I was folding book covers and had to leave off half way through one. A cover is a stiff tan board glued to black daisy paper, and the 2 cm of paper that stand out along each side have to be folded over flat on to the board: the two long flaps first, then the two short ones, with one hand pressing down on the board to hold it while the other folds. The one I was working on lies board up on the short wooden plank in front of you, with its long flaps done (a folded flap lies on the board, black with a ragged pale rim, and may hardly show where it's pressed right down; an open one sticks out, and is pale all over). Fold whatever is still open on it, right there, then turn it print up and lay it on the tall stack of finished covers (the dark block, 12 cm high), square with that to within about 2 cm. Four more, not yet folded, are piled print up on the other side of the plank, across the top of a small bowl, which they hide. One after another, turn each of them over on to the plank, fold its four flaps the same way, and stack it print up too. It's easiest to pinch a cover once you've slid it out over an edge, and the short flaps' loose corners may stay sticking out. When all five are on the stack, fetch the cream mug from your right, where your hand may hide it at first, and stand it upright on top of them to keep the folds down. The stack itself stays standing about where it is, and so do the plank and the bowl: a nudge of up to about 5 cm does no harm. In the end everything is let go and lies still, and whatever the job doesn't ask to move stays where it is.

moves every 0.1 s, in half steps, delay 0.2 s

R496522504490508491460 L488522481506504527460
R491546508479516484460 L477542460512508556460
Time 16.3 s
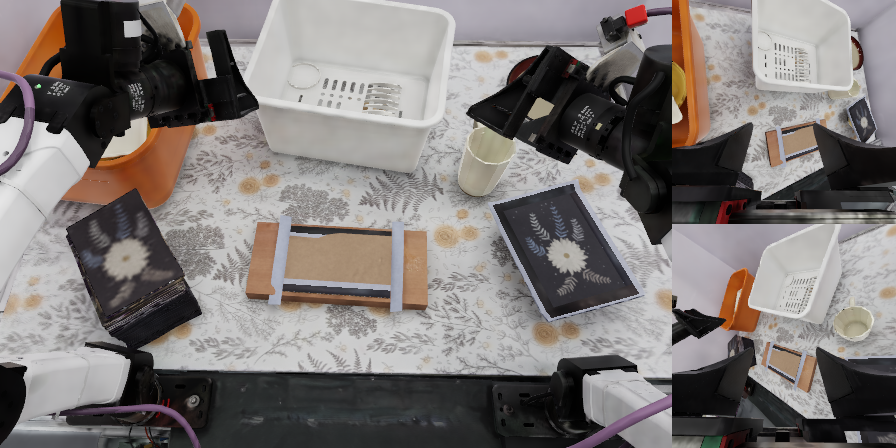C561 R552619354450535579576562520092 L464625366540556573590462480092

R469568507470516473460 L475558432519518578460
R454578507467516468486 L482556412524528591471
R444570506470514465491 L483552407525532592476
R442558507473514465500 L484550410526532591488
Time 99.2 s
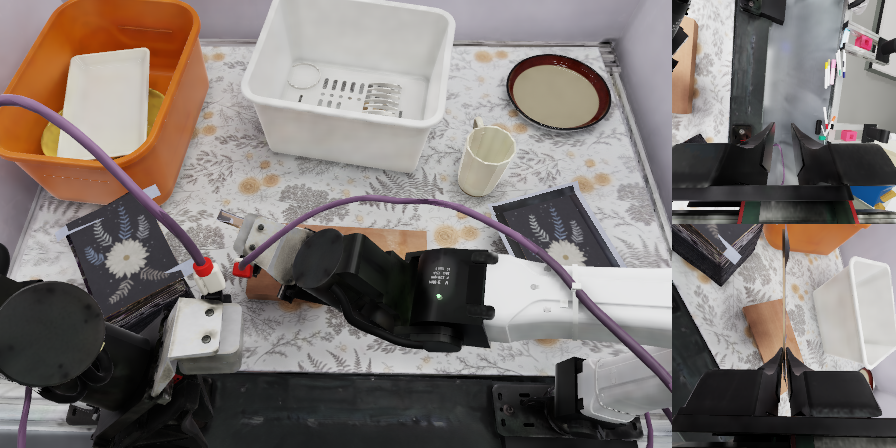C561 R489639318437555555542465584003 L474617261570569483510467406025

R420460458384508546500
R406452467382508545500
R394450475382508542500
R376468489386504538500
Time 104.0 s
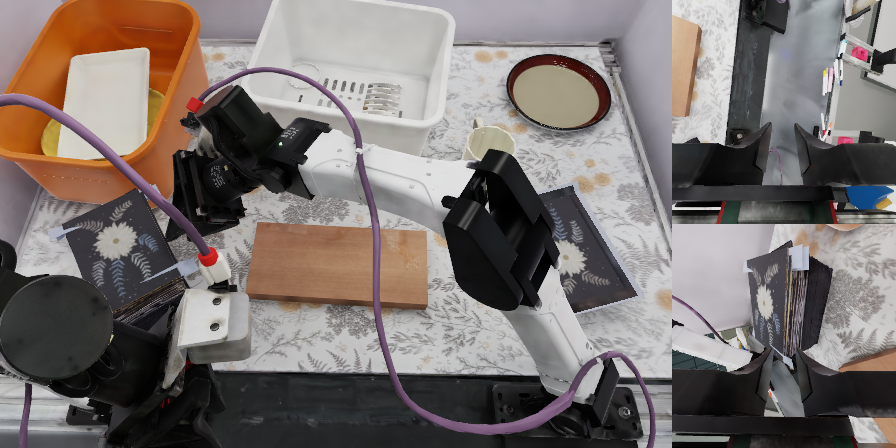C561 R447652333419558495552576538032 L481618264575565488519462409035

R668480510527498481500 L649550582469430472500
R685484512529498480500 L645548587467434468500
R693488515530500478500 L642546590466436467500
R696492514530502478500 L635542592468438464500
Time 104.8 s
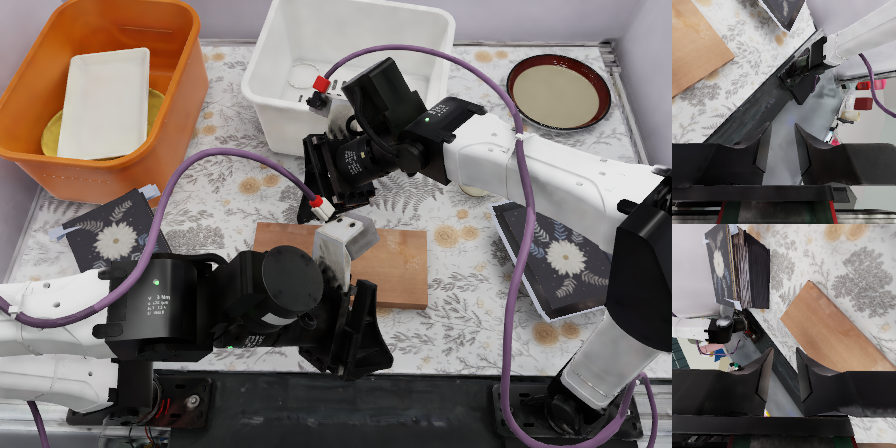C561 R497650337428568511563559550032 L519641289579557522560436451035

R691510496533506484500 L603534592470446452500
R686512490533506484500 L600530592470448452500
R681512487533506484500 L596526594470450449500
R672510485534508482500 L596518594471452445500
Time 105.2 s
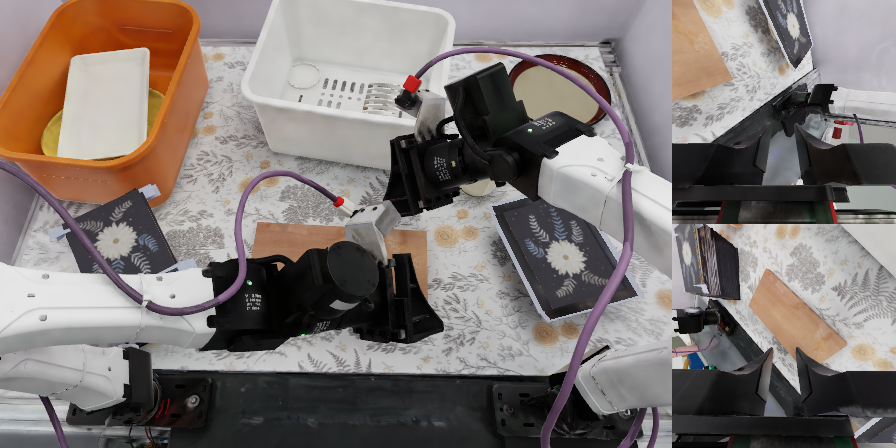C561 R527650339433569528571547553032 L535652301579551534559423477035

R665510484534508482500 L597512595474452442500
R658510483536510481500 L592518593477454445500
R651510487536510481500 L591520590480456447500
R647512495537512477500 L583530572488468462500
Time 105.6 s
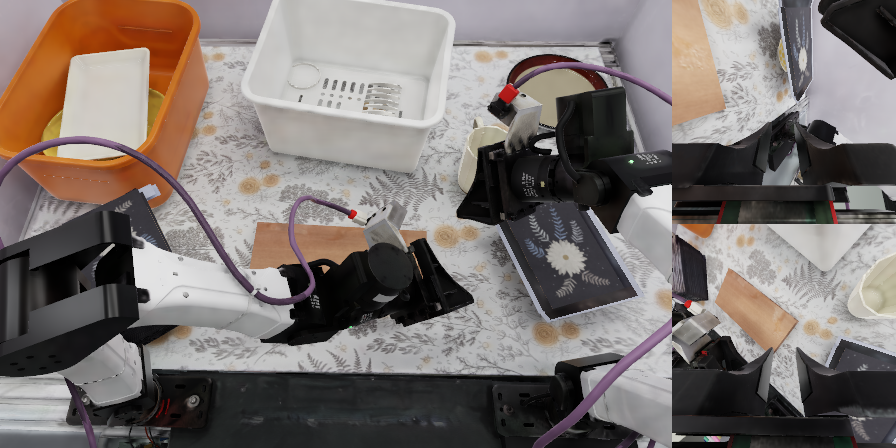C561 R554650341443566549580531551032 L548666313578545544550413502035

R643512502538512475500 L572544554495480479500
R642524501534514474500 L562530536498490490500
R642532503533514476500 L554512524501494496500
R630538498527516479500 L545484519503496494500
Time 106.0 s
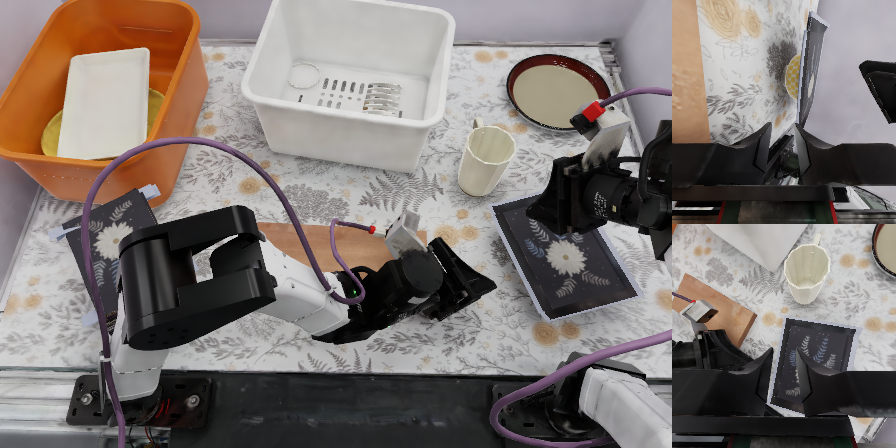C561 R580652342459561568590514542032 L559678320576542549542410512035

R619538493523516480500 L539472513503498494500
R576542493515510486500 L526480510
R544542493509506492500 L519492509501496499500
R511542497504500498500 L509502505
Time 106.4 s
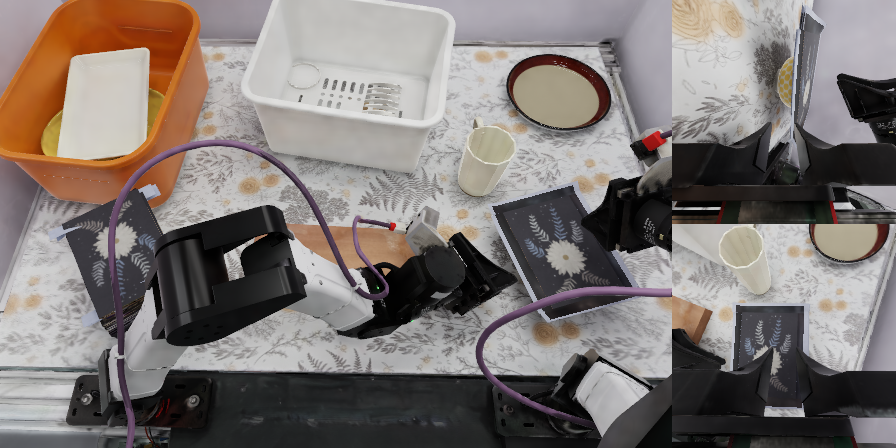C561 R601659340476557578596502528032 L567675323578538550538408511035

R498538496501498501500 L502506504
R494532495497498503500 L499502504
R491528492496498504500 L497496506
R491520492 L497496506
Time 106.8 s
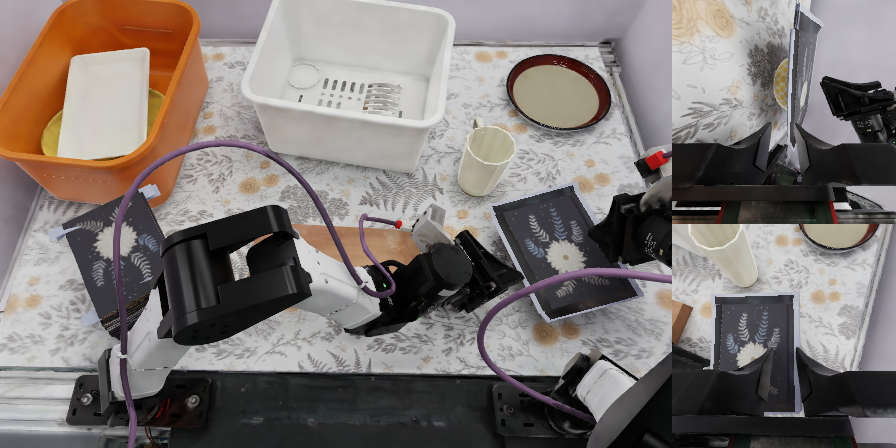C561 R602665340477557579596501527032 L568675323578538550538408511035

R491514492 L499496504
R493510493 L500496503
R493508493 L501496501
R493508493 L503494500
